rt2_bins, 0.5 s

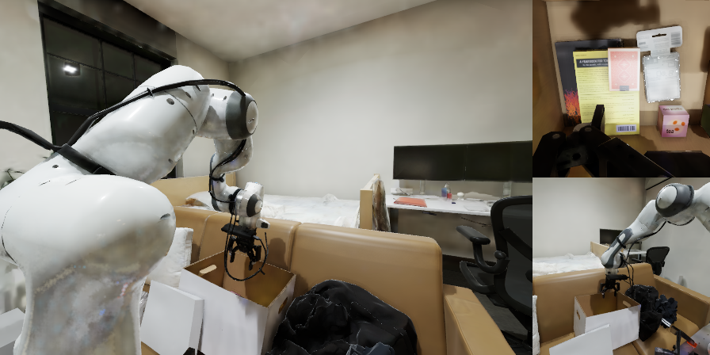R 595 166 290, -15 14 -98, 2 99 14, 85. Camera -121 -304 721, 90 44 -8, 44 -90 -1

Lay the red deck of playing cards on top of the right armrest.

0 125 129 83 128 128 128 0
